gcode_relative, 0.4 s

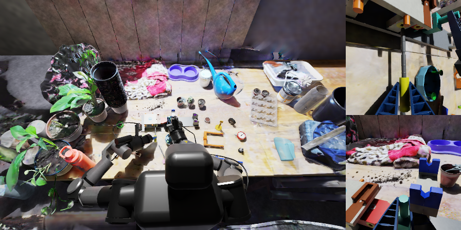R 522 27 79, 92 31 -24, 31 -95 -3, 14. L 393 128 40, 51 -60 -62, 1 -71 70, 14. Camera -89 27 1154, 51 -2 -86, -3 -100 1

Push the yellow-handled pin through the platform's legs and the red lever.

T1 G91 G1 X0.5 Y8.3 Z1.7 A-0.9 B0.3 C-0.1 S0.0
T2 G91 G1 X0.0 Y0.0 Z0.0 A0.0 B0.0 C0.0 S0.0
